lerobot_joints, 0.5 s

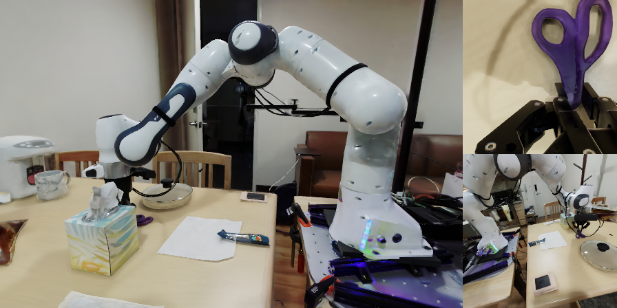R joints -23 54 26 -90 -31 136 -44, 685 -7 15, -1 0 -100, -87 48 1, 23. Camera 233 599 408, 17 -96 -23, -99 -17 1
{"j1.pos": -22.9, "j2.pos": 53.9, "j3.pos": 26.0, "j4.pos": -89.9, "j5.pos": -30.5, "j6.pos": 136.4, "j7.pos": -43.8, "grip.pos": 26}

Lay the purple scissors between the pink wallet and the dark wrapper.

{"j1.pos": -24.8, "j2.pos": 49.2, "j3.pos": 28.1, "j4.pos": -92.3, "j5.pos": -29.3, "j6.pos": 133.9, "j7.pos": -45.1, "grip.pos": 0}
